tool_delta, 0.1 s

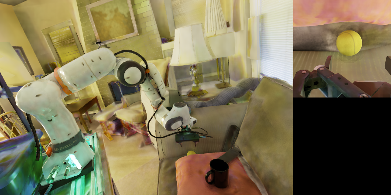R 120 694 803, 4 99 13, -97 1 22, 88. Camera 801, -8 33 94, 97 24 0

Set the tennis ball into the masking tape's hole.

R502494513502497496500
